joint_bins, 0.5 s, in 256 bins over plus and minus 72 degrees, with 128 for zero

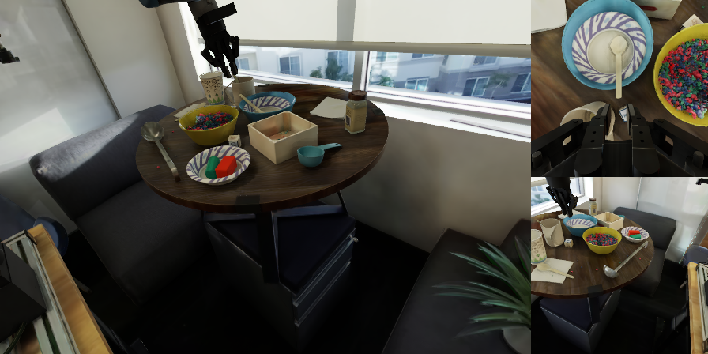R joints -179 -54 74 -116 -103 95, 742 87 155, 11 -23 -97, -99 7 -13, 20. Camera 220 -591 361, 53 60 -60, 68 -72 -11

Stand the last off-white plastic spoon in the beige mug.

126 134 131 119 128 126 61
